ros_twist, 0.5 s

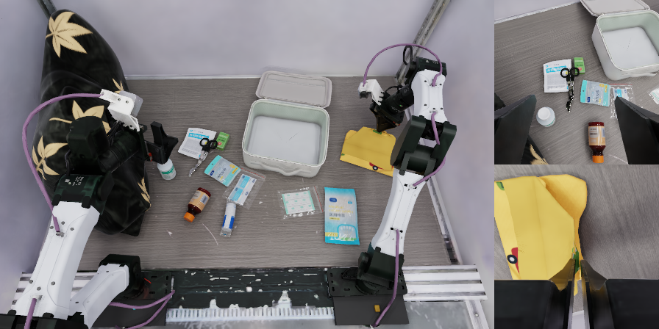R 463 -423 71, 12 40 -91, 91 -41 -7, 9. L 300 213 288, 83 -47 -30, -46 -88 11, 90. Camera -170 -2 949, 50 0 -87, -1 -100 -1

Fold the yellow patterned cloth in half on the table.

right_twist: {linear: {x: 0.000, y: -0.001, z: 0.000}, angular: {x: 0.00, y: 0.00, z: 0.00}}
right_gripper: {position: 0.000}
left_twist: {linear: {x: 0.000, y: 0.000, z: 0.000}, angular: {x: 0.00, y: 0.00, z: 0.00}}
left_gripper: {position: 0.090}
